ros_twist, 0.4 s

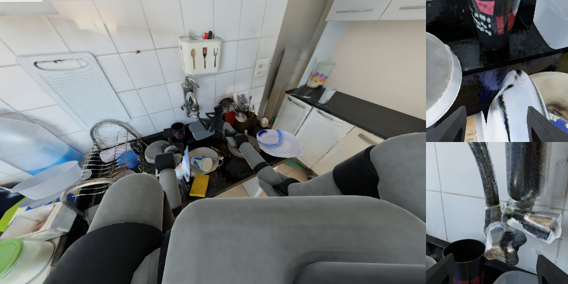R 634 122 227, 57 81 12, 82 -57 -2, 61. L 503 276 127, 81 12 -57, 15 -99 1, 45. Base. Camera 62 59 609, 70 2 -72, -1 -100 -4

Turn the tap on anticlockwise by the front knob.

right_twist: {linear: {x: -0.037, y: -0.038, z: 0.008}, angular: {x: 0.00, y: -0.01, z: 0.00}}
right_gripper: {position: 0.062}
left_twist: {linear: {x: 0.000, y: 0.000, z: 0.000}, angular: {x: 0.00, y: 0.00, z: 0.00}}
left_gripper: {position: 0.046}
cmd_vel: {linear: {x: 0.000, y: 0.000}, angular: {z: 0.000}}
